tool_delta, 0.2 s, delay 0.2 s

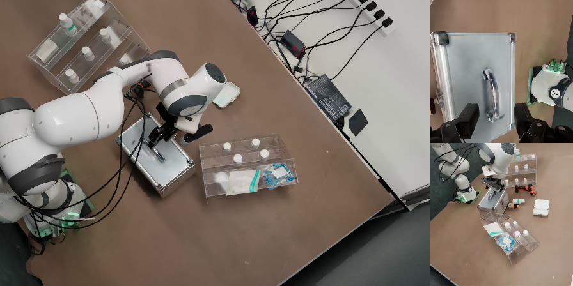R -181 1255 404, -50 82 -26, -63 -56 -54, 46. Camera 1493, 0 95 30, 100 0 0

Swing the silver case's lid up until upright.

R493496547502499499490
